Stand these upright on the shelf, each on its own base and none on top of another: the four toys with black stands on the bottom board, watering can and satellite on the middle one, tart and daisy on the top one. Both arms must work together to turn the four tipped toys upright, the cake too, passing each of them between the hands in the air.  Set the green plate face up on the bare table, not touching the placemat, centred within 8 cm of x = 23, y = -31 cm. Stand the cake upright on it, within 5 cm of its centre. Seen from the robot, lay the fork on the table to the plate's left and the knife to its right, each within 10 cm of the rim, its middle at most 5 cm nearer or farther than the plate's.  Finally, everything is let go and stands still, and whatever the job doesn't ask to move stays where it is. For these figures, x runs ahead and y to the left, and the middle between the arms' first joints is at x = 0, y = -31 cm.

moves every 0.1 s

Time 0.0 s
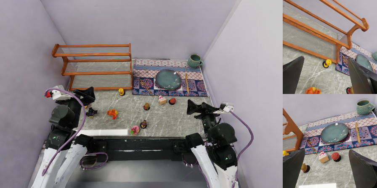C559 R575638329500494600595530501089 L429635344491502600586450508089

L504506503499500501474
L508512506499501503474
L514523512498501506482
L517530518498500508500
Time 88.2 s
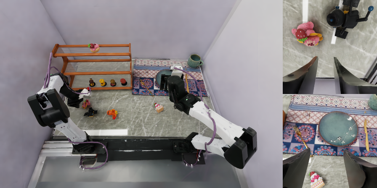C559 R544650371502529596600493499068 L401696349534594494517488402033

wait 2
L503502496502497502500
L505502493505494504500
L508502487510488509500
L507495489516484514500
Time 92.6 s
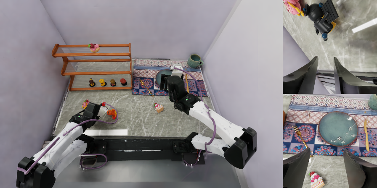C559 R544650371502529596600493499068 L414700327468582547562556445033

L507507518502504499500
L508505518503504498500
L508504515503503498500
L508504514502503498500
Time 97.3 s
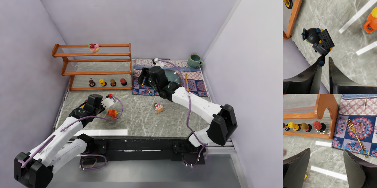C559 R506653378465541584590538519068 L430686344494575566555558440015

R444486502495488522500 L531482524514515489490
R446485502496489521500 L530484522513515490490
R450486501497489519500 L534484524514517489490
R455484500497490518500 L538485525515519488490
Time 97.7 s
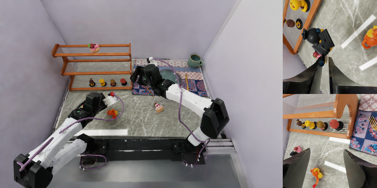C559 R493654380453541578582552523068 L438680350509566575552560440015

R466483499499492514500 L542484526516521487490
R476483498501495511500 L544483527517522487490
R484484497502496507500 L545482528518522486490
R487485498502497506500 L546481529519523486490
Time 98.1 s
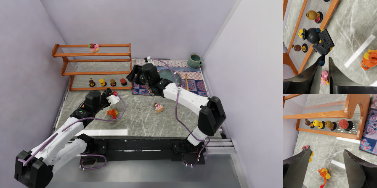C559 R489653380448539576578558524068 L449677357531553579548563439015

R489486498502497505500 L546479528519523486490
R489487498502497505500 L542477527519522486490
R491488499502498504500 L533478521516517488490
R494492499501498502500 L528479517515515489490
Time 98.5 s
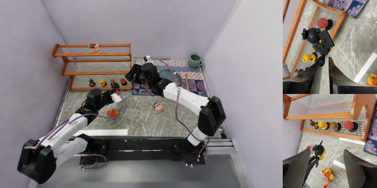C559 R487651380445536576575560526068 L459674363548541578544565438014

R497497500 L525481513514513490490
L522485512512512491490
R501504500 L519488510510511493490
R501504500 L516489508509509494490
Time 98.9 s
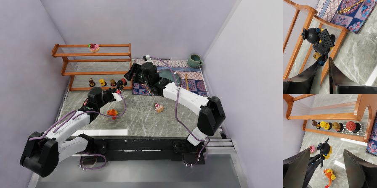C559 R486649380444535575574561527068 L466670368559529575542568440014

R501503500 L511491505508507495490
R501502500 L509491504507506495490
R502502500 L509493504506506496490
R502502500 L509495504506506496490
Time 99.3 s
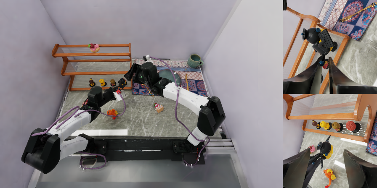C559 R486649380444535575574561527068 L469668369564524573542569441014

R501502500 L509496504505506496490
R501502500 L508495504505505496490
R501502500 L505495502505504497490
R501502500 L503495501504503497490
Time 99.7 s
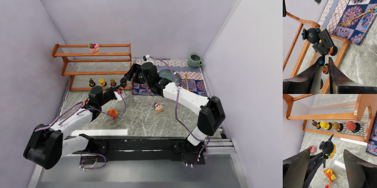C559 R486649380444535575574561527068 L471667370566521572541570442014

R501502500 L501496500503502498490
R501502500 L500498500502502498490
R501502500
R501502500
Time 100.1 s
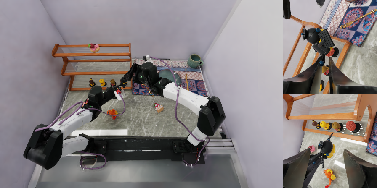C559 R486649380444535575574561527068 L471666370567519571541571442014

hold
L501503499
L501503499
hold
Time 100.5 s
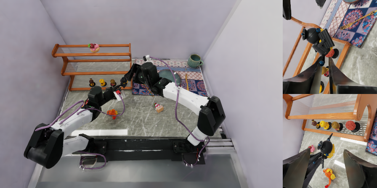C559 R486650379444535575574561527068 L471666370569517571541571443014

hold
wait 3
R496504501501500500500
R491509502501499500500
R483515503502498500500
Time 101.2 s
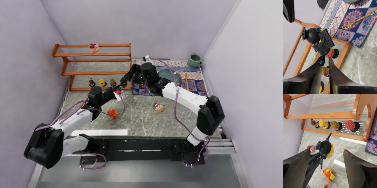C559 R485652380444537574575561526068 L471666370569517571541571443014

R478516503503497501500
R476512502504496502500
R483504502505497502500
R486500502505498503500
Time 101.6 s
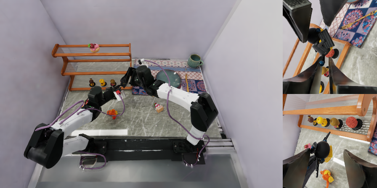C559 R480659381443538573575560528068 L471666370569517571541571443014

R487497502505499503500
R487499501505499502500
R488502501504499502500
R489500501504499502500
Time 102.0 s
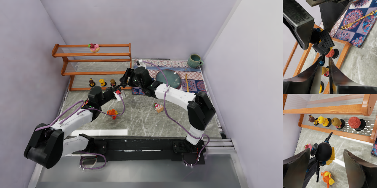C559 R477660380442537572574560529068 L471666370569517571541571443014

R491498502504500502500
R491499502504500502500
R491498501504500502500
R493497502504500502500
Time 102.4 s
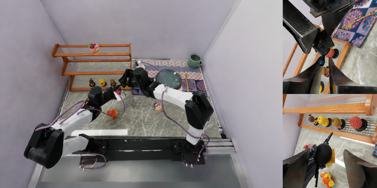C559 R476662381441536572574560530068 L471666370569517571541571443014

R495494501504500502500
R496493501504500502500
R497493501504500502500
R497493501503500501500
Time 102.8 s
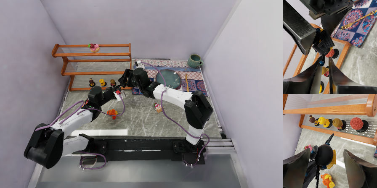C559 R475662381441535573574561530068 L471666370569517571541571443014

R498495500
R498497500
R499498500
hold
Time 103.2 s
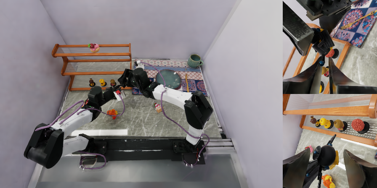C559 R474661381441534573573560532068 L471666370569517571541571443014

hold
hold
hold
R500499500500500500460
R500499500500500500460
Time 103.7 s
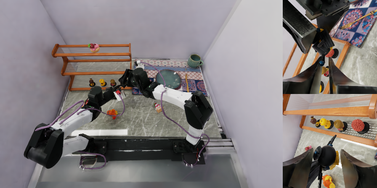C559 R474661381441533573573560532049 L471666370569518571541571443014

R500499500500500500460
R500500500500501500460
R500500500500501500460
R500500500500501500460
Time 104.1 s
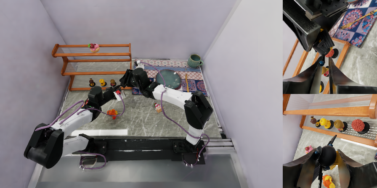C559 R474661381441533573573560532042 L471666370569518571541571442014

hold
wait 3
L500499500500500500519
L500499500500500500519
L500499500500500500518
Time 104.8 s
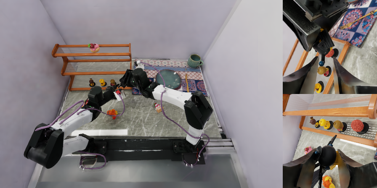C559 R474661381442533574574559531042 L471666370568518571541571442031

hold
hold
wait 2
L498498497
L497497494
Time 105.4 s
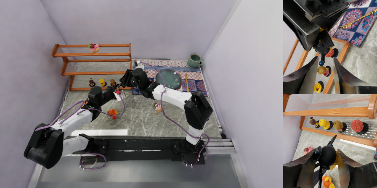C559 R474661381442533574574559531042 L471666370569518571541571442032

R500500500 L492493487
L488492481
R499498502501501500490 L483492472
R499496504502503499490 L481493467497500501500
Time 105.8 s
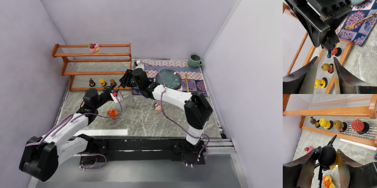C559 R474661381442533574574560532042 L467659364568514572543572446032

R497493510504507497490 L484507461496502502500
R496489515507511495490 L488522458494504503500
R494484520510516492490 L493538463492506504500
R495483523512519489490 L497541470492506504500
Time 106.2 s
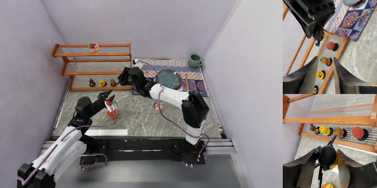C559 R471658385448530580577556529042 L463660352569512571543573446032

R498484526513523486490 L500531483494505503500
R501485528514525485490 L501520491496504503500
R505487529513527483490 L502512497497503502500
R506487528513527483490 L501508498498502502500
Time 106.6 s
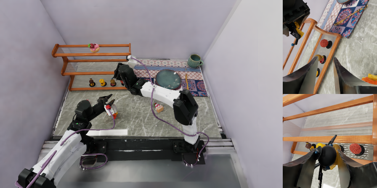C559 R467652392465523591585547521042 L463664349570515569541571443032

R508488528512526483490 L501508499498502502500
R509490528512525484490 L501507499499502502500
R510497530509521485490 L501506499
R510503532507517487490 L500505500
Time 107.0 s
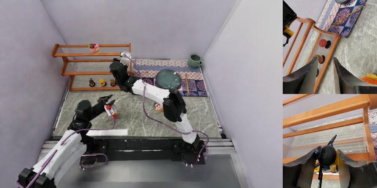C559 R464649402487513598593535507042 L463665349571516568540571442032

R511505522504512490490 L500504500
R512508520502508492490 L500502500
R512506519501506494490
R511503522501505496490
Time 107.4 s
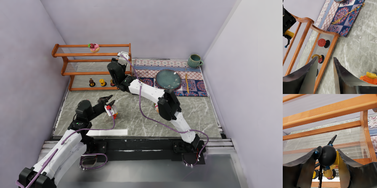C559 R464652406492512599595530504042 L463666349571517568539571441032

R511504522501505497490
R510506518500504496490
R508506514500503496490
R506505512500502496490
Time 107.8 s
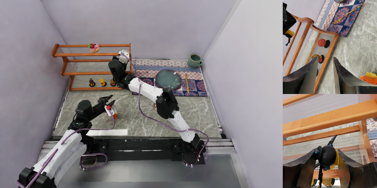C559 R465653411495510599595530502042 L463666349571517568539571441032

R506505512499502496490
R507504513499502497490
R507505512499501497490
R508506509499501496490
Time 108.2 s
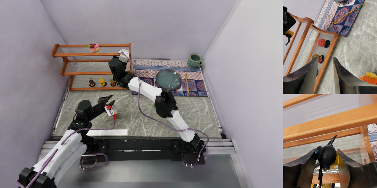C559 R465653414496510599595531501042 L463666349571517568539571441032

R507506506499501496490
R505505504499501496490
R505505504499501496490
R505505503499501496490
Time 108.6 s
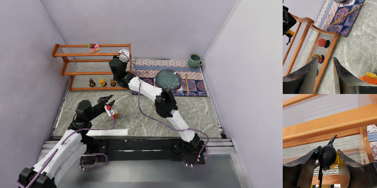C559 R465654415496510599595530501042 L463666349571517568539571441032

R505503503499501497490
R505502503499501497490
R505501503
R503501502
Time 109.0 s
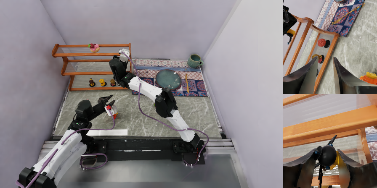C559 R466654415496511599596528501042 L463666349571517568539571441032

R502501501
hold
hold
hold
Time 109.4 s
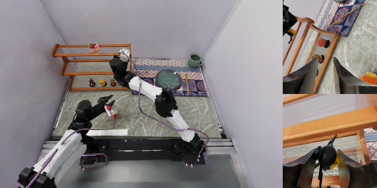C559 R466654416497511599596527500042 L463666349571517568539571441032

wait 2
R499504500
R499508500
R499512500
R499514500
R500516500
R500518500
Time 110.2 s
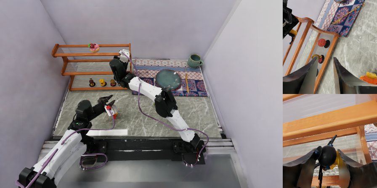C559 R466656416497511599596527500042 L463666349571517568539571441032

R500515500
R500513500
R500513500
R500512500
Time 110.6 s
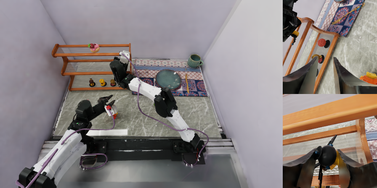C559 R466658416497511599596527500042 L463666349571517568539571441032

R500510500
R500508500
R500508500
R500508500
R500508500
